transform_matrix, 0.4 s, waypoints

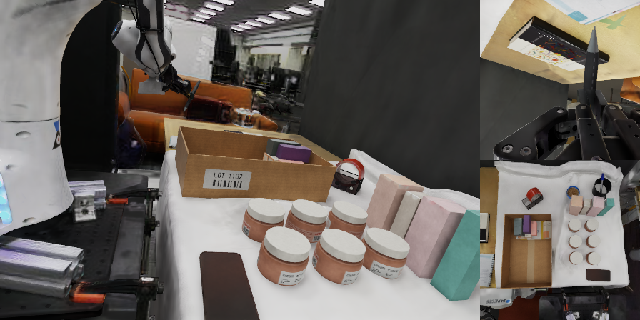R 317 677 211, 74 41 -53, -56 81 -16, 12. Camera 183 -450 347, 31 90 -31, 95 -27 19
matrix: -0.360 -0.562 0.744 0.317 -0.415 0.811 0.412 0.677 -0.835 -0.161 -0.526 0.211; gripper: 0.012

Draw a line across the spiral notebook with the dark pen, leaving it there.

matrix: -0.303 -0.665 0.683 0.296 -0.282 0.747 0.602 0.740 -0.910 -0.010 -0.414 0.118; gripper: 0.000
